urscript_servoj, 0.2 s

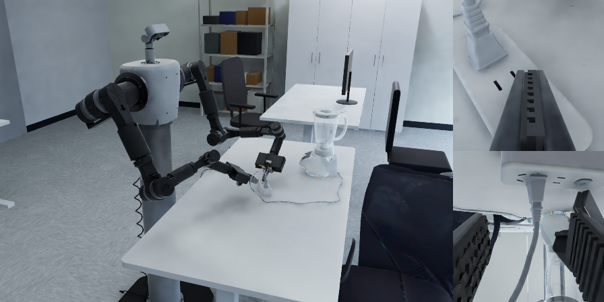R joints -61 84 24 -92 -4 43 -141, 491 75 92, 66 59 -47, -66 75 1, 39. L joints -109 -94 99 -82 -54 94 78, 518 179 56, -10 -81 -58, -99 11 1, 0. Camera 989 -1677 903, -32 88 -34, 94 34 0
servoj([-1.0599, 1.4665, 0.4186, -1.5987, -0.0718, 0.7581, -2.4687]) # right
rq_move(129) # right
servoj([-1.9016, -1.6340, 1.7215, -1.4282, -0.9452, 1.6471, 1.3694]) # left
rq_move(255) # left

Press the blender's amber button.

servoj([-1.0170, 1.4430, 0.4096, -1.7106, 0.0189, 0.9153, -2.4963]) # right
rq_move(128) # right
servoj([-1.8668, -1.6275, 1.6758, -1.6108, -0.8990, 1.6738, 1.1698]) # left
